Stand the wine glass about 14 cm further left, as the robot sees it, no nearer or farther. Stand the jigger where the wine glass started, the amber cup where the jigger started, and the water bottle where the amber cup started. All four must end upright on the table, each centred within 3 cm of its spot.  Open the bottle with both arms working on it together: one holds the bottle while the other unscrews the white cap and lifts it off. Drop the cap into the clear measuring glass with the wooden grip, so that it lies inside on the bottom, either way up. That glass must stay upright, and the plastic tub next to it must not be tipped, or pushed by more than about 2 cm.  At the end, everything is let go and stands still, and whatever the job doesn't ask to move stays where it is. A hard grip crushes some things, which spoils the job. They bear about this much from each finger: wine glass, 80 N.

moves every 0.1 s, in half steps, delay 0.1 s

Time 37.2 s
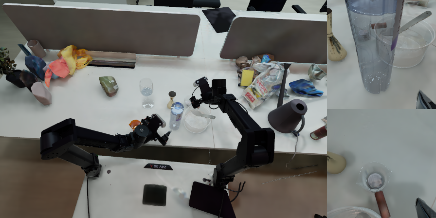C557 R551690392462570560585501552087 L503691352566536565570502428087

hold
hold
hold
hold
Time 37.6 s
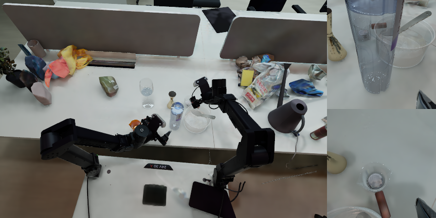C557 R551690392462570560585501553087 L503691352566536565570502428087

hold
hold
hold
hold
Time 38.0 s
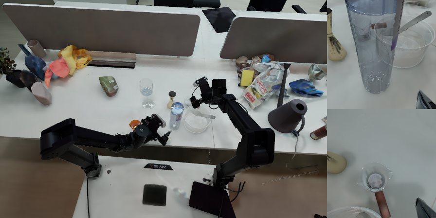C557 R551690392462570560585501553087 L503691352566536565570502428087

hold
hold
hold
hold
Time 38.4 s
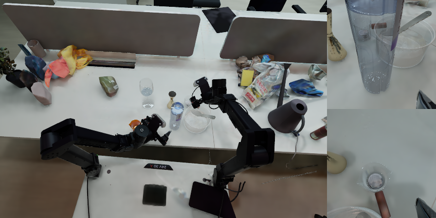C557 R551690392462570560585501553087 L503691352566536565570502428087

done
